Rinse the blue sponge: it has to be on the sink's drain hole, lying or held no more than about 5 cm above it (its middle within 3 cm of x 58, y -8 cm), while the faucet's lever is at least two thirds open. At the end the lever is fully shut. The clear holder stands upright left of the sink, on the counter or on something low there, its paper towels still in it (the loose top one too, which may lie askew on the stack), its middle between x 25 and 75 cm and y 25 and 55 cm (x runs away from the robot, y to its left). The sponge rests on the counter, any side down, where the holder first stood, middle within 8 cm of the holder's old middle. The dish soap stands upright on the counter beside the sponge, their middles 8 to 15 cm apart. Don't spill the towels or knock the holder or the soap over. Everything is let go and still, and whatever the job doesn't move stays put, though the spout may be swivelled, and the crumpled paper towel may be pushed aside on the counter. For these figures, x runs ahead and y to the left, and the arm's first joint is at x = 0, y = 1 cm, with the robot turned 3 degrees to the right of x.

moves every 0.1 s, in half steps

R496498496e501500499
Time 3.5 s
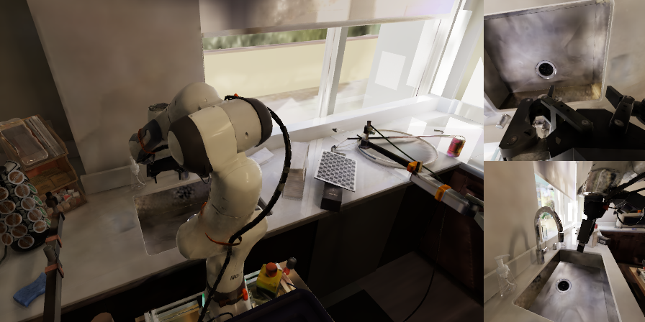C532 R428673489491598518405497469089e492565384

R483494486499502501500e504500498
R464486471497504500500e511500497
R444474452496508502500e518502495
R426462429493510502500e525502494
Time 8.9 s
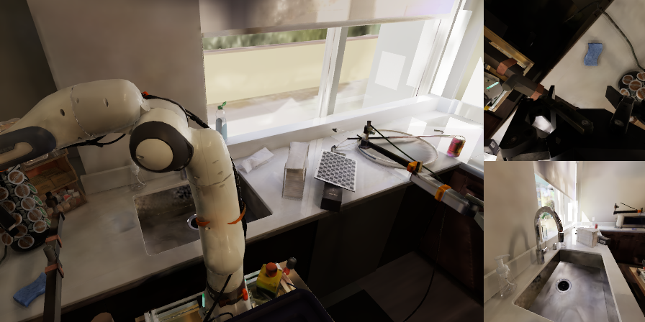C532 R346643389511599511409506541089e458571394

R448564503500512497500
R448574508500512497500
R455560509499508499500
R455568512499508501500
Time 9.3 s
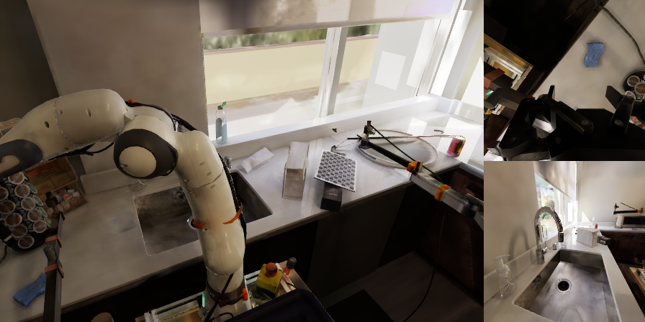C532 R342653390516598512412509546089e450575394

R456576514497508503500
R457586516499510504500
R465570513497508506500
R466576515496508504500
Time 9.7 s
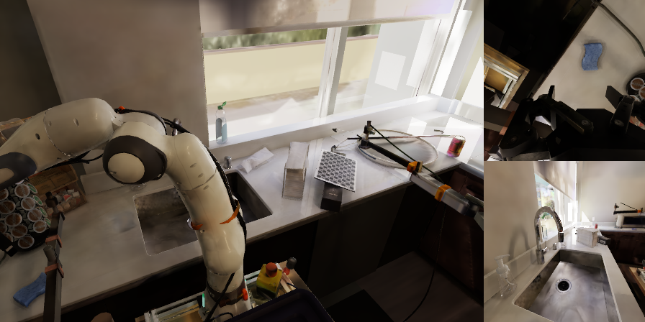C532 R338664392517598512414509550089e444578394

R468580516496508504500
R466590518497510503500
R472574515496508504500
R471578513496508504500
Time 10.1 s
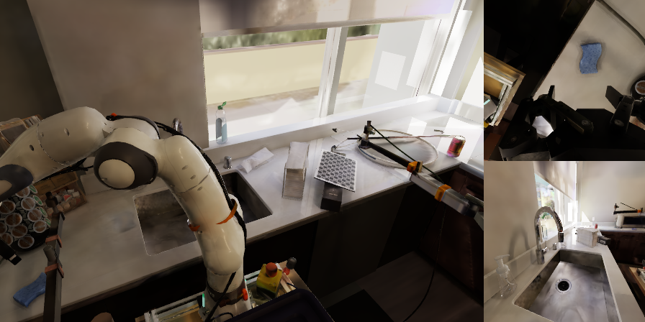C532 R335675394519598511416510553089e439582394

R469580515496508504500
R468590516496510504500
R472574512496508504500
R469578512496508504500
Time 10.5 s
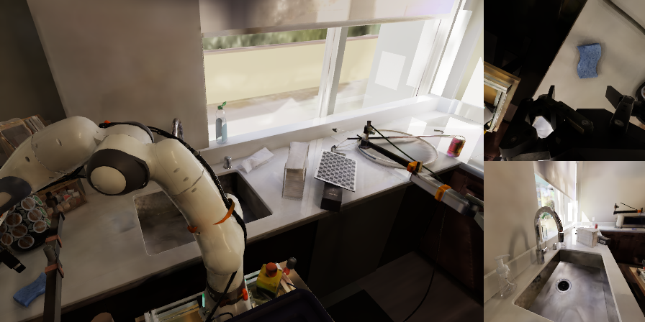C532 R333686397520597511418510557089e434586394

R466580512496510504500
R464584515496510504500
R466572512494508503500
R468568511494508503500
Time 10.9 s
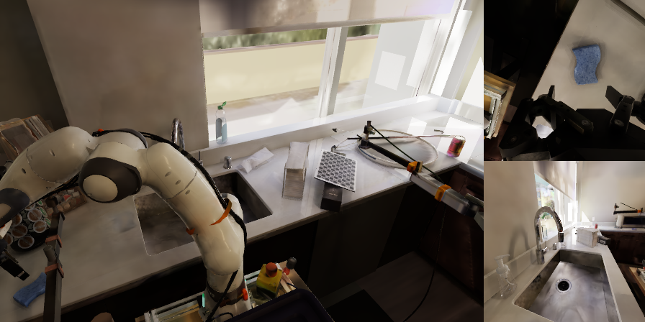C532 R331697399521597512420510560089e429591395

R469558509493508504500
R470550508494508506500
R473544505494506506500
R475538503494506506500
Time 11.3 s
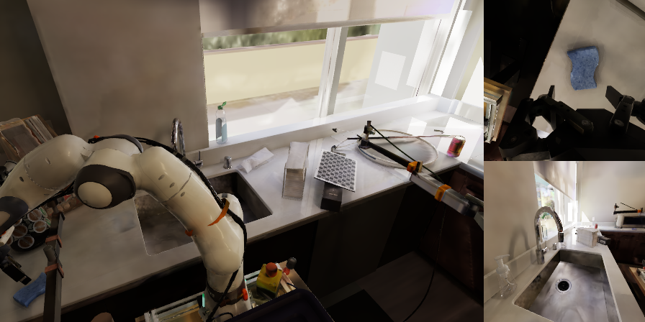C532 R329704400522597512422510562089e426595395

R477532500493506504500
R479530502492504506500
R479528502492504506500
R480526500492504506500
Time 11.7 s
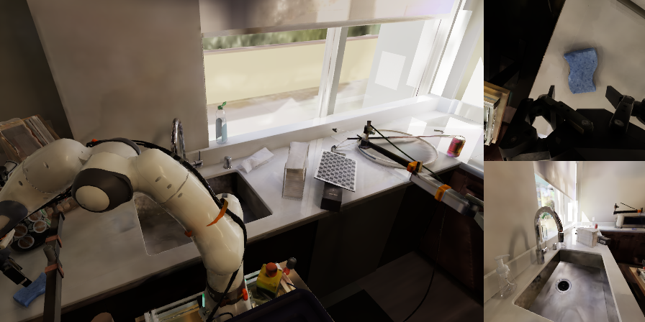C532 R328707401522597512423510562089e424597395

R480526500492506506500
R482522499492504506500
R483516498492504506500
R484512496492504506500
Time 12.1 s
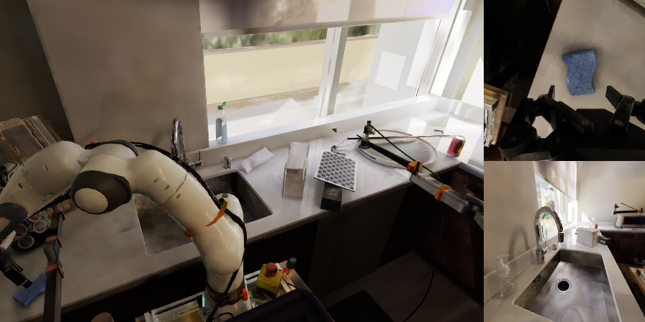C532 R327709401523597512423510563089e423599395

R484508496492504506500
R487508496492504506500
R487508496492504506500
R491508497493502504500
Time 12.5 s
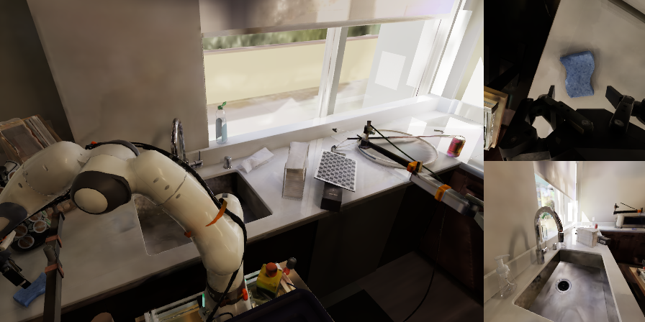C532 R326710401521597510424510564089e423599396

R494506497
R498504496
R500502494
R503500494
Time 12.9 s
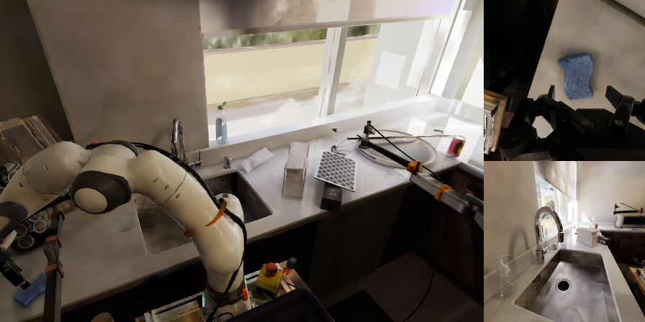C532 R325710401520598508424510565089e423599396

R503500497
hold
hold
hold
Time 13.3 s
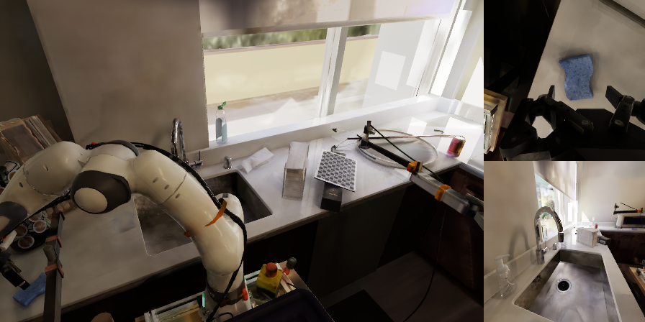C532 R325710401520598508424511564089e423599396

hold
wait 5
R504520504501498501500
R506538508501496501500
R507548513503494503500
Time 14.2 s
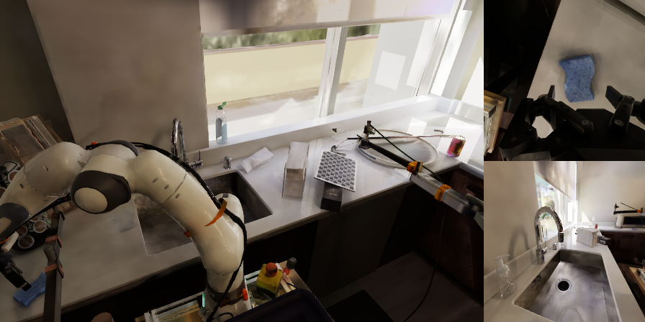C532 R325713401520598508423510563089e422600396

R506542514504496501500
R503536514
R502530513
R500526514
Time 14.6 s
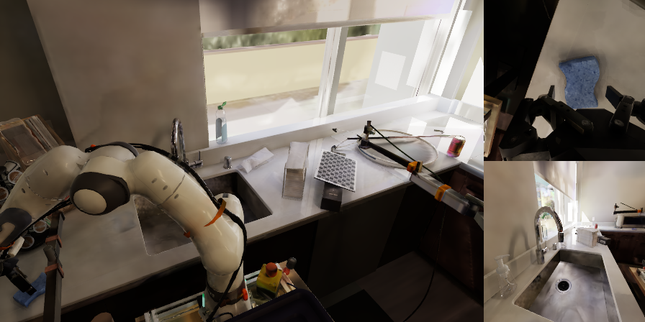C532 R327719401519598507423510563089e422601397

R500524514
R500522514
R499520516504496501500
R499520516504496501500
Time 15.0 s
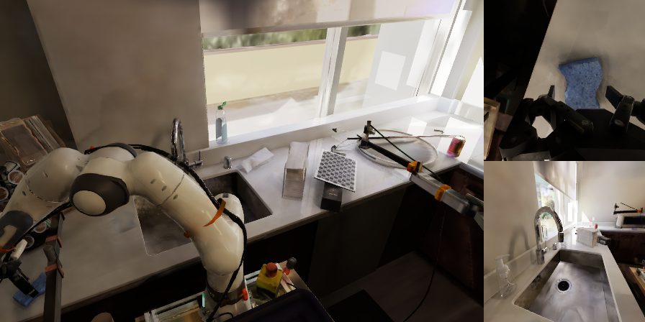C532 R327722402519598507423510562089e421602397

R499516516504496501500
R500514514506498500500
R499508513506498500460
R497506511506498500460
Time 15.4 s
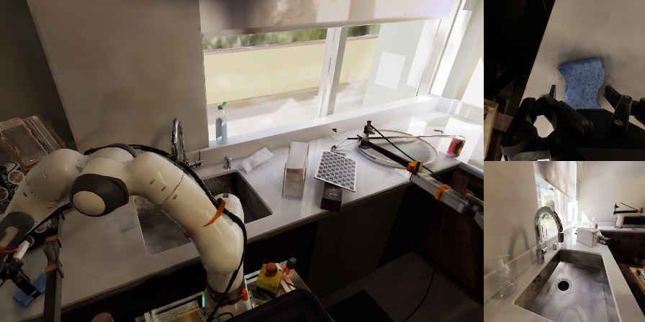C532 R328724402519598507422511562080e421602397

R497502511506498500460
R496502513506498500460
R496502513506498500460
R496502513506498500460
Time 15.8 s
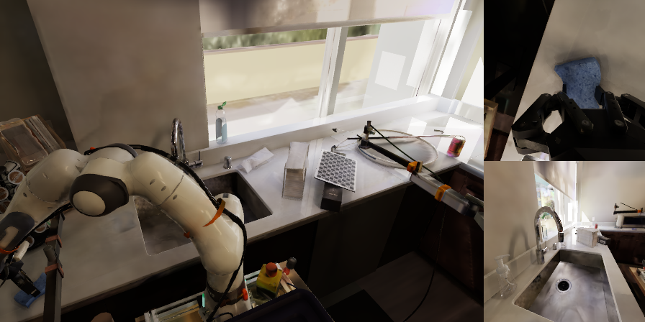C532 R328724402519598508422510562051e421602397

R496502510506498500460
R497502509504498501460
R497502506504500501460
R497502503
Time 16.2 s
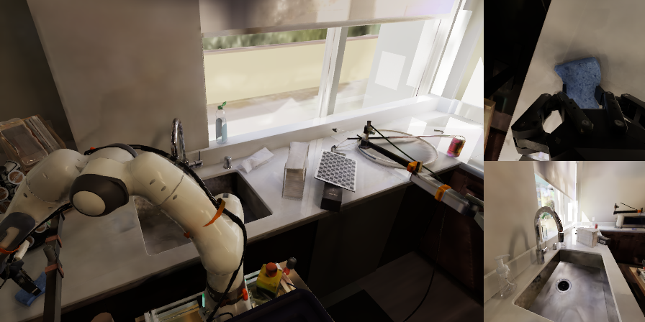C532 R327724403519598509421509561051e421602397

hold
hold
hold
hold
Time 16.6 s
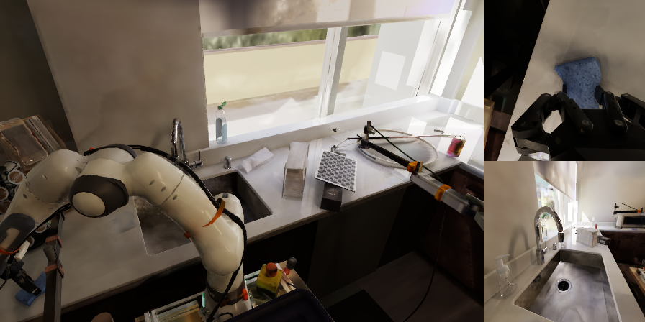C532 R327724404519598510421509561051e421602396

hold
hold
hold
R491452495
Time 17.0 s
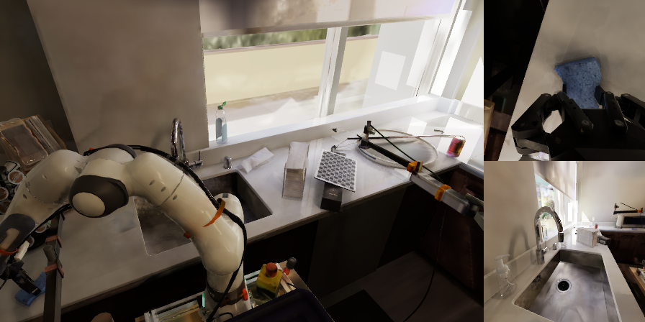C532 R327724404518598510422508562051e421602396

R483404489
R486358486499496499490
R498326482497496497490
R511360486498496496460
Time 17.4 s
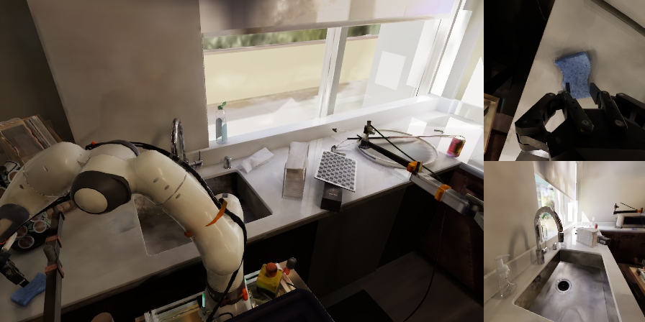C532 R322708402515598511421505562035e424598396

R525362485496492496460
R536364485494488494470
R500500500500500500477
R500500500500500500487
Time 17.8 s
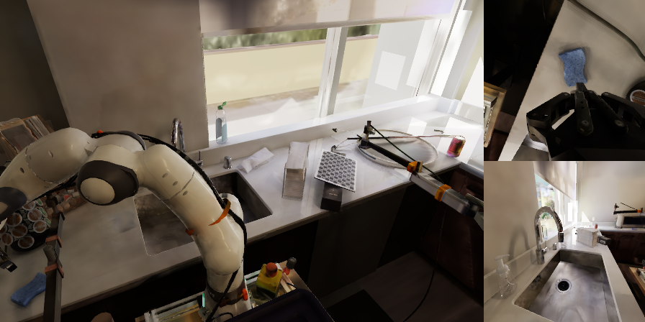C532 R322694401513598511420504560001e428592395

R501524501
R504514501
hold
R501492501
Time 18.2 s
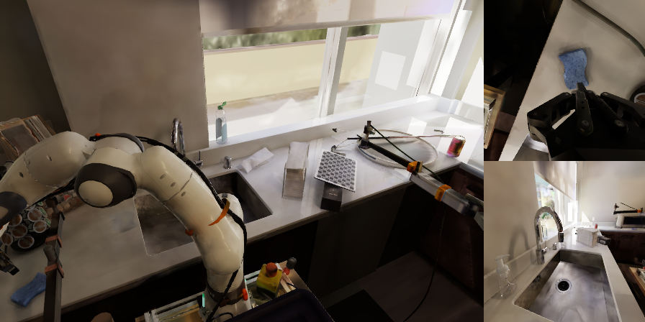C532 R322698401514598511421504561000e427594395

R501492501
R501492501
R503512503500498500540
R504532504501496499540
R506552506500494497540
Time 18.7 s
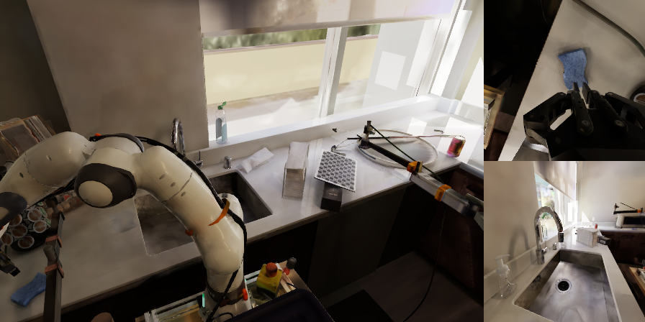C532 R322699401514598512420504560018e426594395

R507568507500492497540
R509576508500490497540
R509578508500490497540
R509574508500488497540
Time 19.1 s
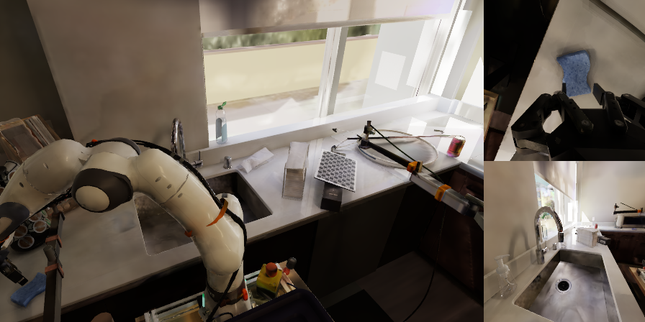C532 R323709402515598513419504558056e424597395

R509566508500490497538
R507550507500490497528
R507542507499492499518
R507536507499494499509
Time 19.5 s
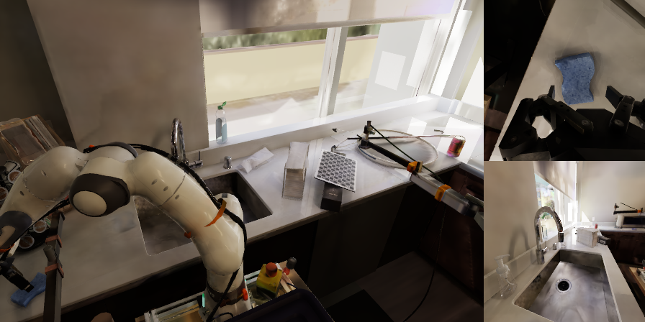C532 R323717403515598514418505557089e422600395

R509532505
R509530505
R509528505
R509526505
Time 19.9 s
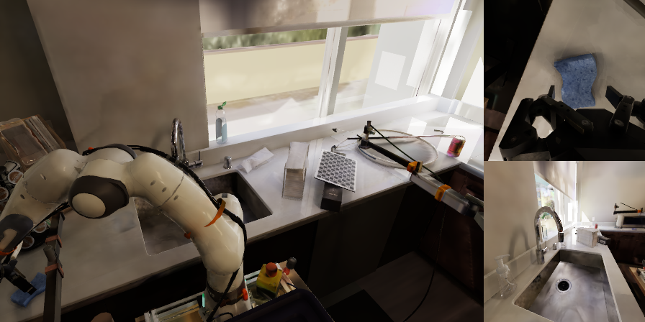C532 R324720403515598514418505556089e421602395

R509526505
R509522505
R509518505
R507514504
